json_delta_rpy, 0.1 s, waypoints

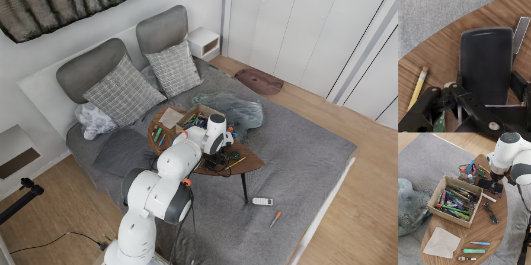R 620 40 22, 0 0 -100, 0 100 0, 62. Camera -7 -262 1094, 54 34 -77, 53 -85 0

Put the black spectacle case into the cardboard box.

{"arm": {"position": {"x": -1.3, "y": -0.6, "z": 20.7}, "rotation": {"roll": -0.2, "pitch": 0.0, "yaw": 0.3}, "grip": 0.25}}
